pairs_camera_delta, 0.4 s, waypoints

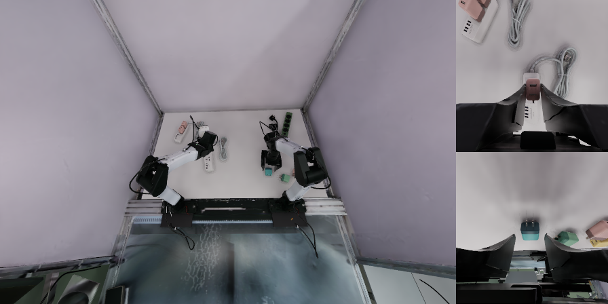R 258 101 992, 4 50 86, 100 6 -8, 62. L -134 -34 1007, -11 -30 95, 99 -15 6, 26. Camera 958, -4 -50 -86

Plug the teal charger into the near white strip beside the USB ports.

R: position x=-1 y=+5 z=+19 rotation rx=+0.2 ry=-0.6 rz=-0.7 grip=+1 | L: position x=+1 y=+1 z=+8 rotation rx=+0.2 ry=+0.3 rz=+0.3 grip=-15
